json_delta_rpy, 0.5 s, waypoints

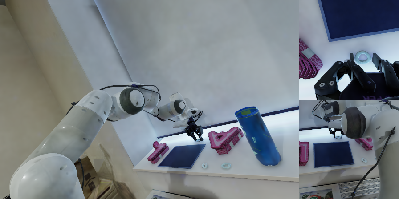R 750 149 12, 0 -3 -100, 8 100 -3, 48. Camera 39 -464 421, 63 78 -2, 69 -57 -45

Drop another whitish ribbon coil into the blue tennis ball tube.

{"arm": {"rotation": {"roll": -0.3, "pitch": 0.0, "yaw": 0.4}, "grip": 0.00}}
